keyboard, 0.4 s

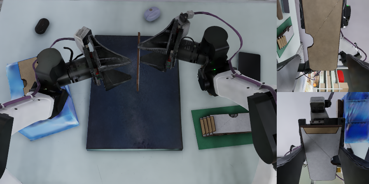R 13 666 402, -96 2 29, 1 100 -4, 62. L -34 664 350, 94 1 34, 1 -100 2, 84. Camera 880, 0 92 39, 100 0 0

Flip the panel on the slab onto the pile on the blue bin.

R> r2 s1 x12 L> d13 r1 s5 x1
